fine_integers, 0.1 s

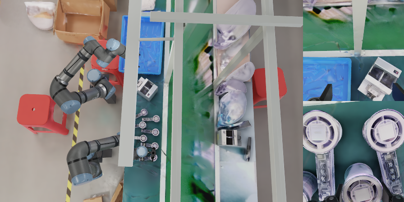R 421 -281 57, 0 0 -100, -8 -100 0, 59. L 371 351 444, 50 0 -87, -1 -100 0, 88. Camera 486 -298 2127, -1 21 -98, 100 4 0
42108,-28118,5725,31365,-1207,41,5911,37056,35074,44362,-30323,123,-8128,8750

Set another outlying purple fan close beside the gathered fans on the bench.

42050,-28225,4878,31356,-1207,13,7743,37056,35075,44363,-30323,122,-8129,8758
